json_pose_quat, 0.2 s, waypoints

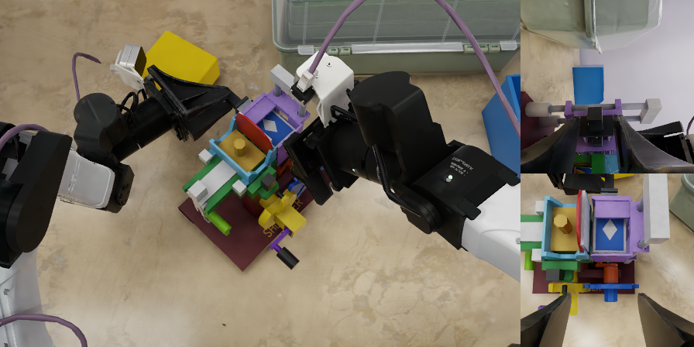R 300 -61 187, 54 57 -62, 71 -70 -2, 69. L 420 69 118, 60 -80 -1, 2 0 100, 38. Camera 1 1 849, 38 1 -93, 0 -100 -1
{"right": {"position": [0.300, -0.061, 0.187], "rotation": [0.175, -0.832, -0.345, -0.398], "gripper": 0.069}, "left": {"position": [0.420, 0.069, 0.118], "rotation": [0.668, 0.672, 0.234, 0.218], "gripper": 0.038}}

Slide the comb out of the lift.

{"right": {"rotation": [0.175, -0.832, -0.346, -0.398], "gripper": 0.070}, "left": {"position": [0.426, 0.061, 0.118], "rotation": [0.664, 0.675, 0.232, 0.222]}}
